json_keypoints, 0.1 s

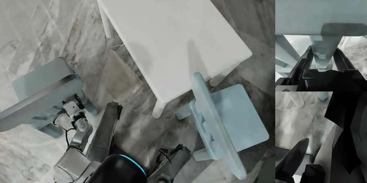R 224 -132 160, 50 8 -86, 22 -98 3, 78. L 150 395 415, 37 91 -17, 93 -38 -1, 46. Camera 126 -2 1304, 24 18 -95, 60 -80 0
{"right": {"points": [164.2, -141.7, 263.8, 213.5, -84.0, 158.7, 235.0, -179.5, 162.0]}, "left": {"points": [106.1, 285.3, 435.1, 181.2, 382.5, 414.5, 119.6, 407.4, 414.8]}}

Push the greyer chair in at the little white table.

{"left": {"points": [71.3, 310.1, 436.2, 137.9, 408.3, 415.6, 119.6, 418.5, 415.7]}}
